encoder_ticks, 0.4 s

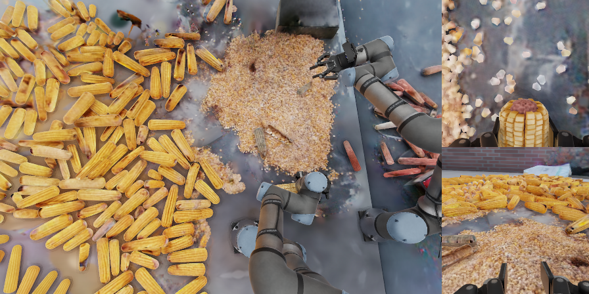R joints -80 -134 -75 -58 159 -89, 711 -63 201, -14 93 -35, 99 16 4, 42. L joints -116 -82 -149 -37 86 -296, 200 37 21, 0 -8 -100, -100 0 0, 51. Camera 124 416 1240, 25 -2 -97, -8 -100 0
1137,528,1195,1384,3860,1030,42,725,1116,352,1629,3028,-1322,51

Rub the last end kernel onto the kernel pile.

1137,527,1195,1384,3860,1030,42,725,1116,352,1628,3028,-1322,72
